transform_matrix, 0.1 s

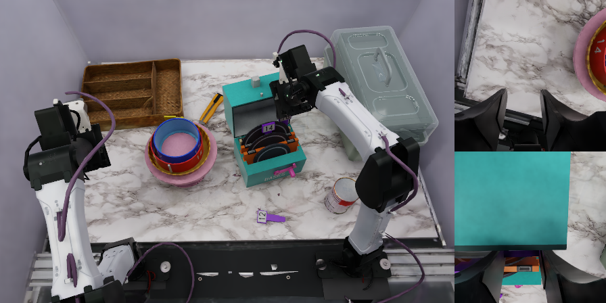R 404 -131 177, 49 15 -86, 29 -96 0, 37. L 218 369 253, 62 18 -77, 27 -96 0, 39. Camera -156 38 956, 48 0 -88, -1 -100 -1
right matrix: 0.820 0.293 0.491 0.404 0.250 -0.956 0.153 -0.131 0.514 -0.003 -0.858 0.177; gripper: 0.037
left matrix: 0.738 0.273 0.617 0.218 0.209 -0.962 0.175 0.369 0.641 -0.001 -0.767 0.253; gripper: 0.039

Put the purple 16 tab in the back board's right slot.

right matrix: 0.825 0.285 0.488 0.403 0.249 -0.958 0.140 -0.131 0.507 0.006 -0.862 0.174; gripper: 0.051
left matrix: 0.738 0.273 0.617 0.218 0.209 -0.962 0.176 0.369 0.641 0.000 -0.768 0.253
